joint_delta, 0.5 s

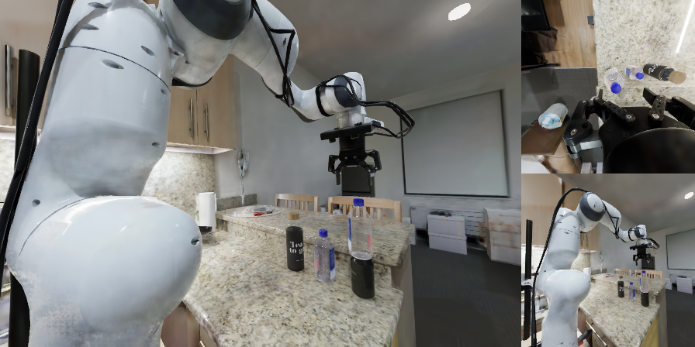R joints 15 6 -26 -97 4 104 -10, 595 -88 349, 1 1 -100, 0 100 1, 87. Camera -14 -266 387, 72 70 2, 70 -71 -4

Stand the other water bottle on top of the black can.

R515410519433450479548501
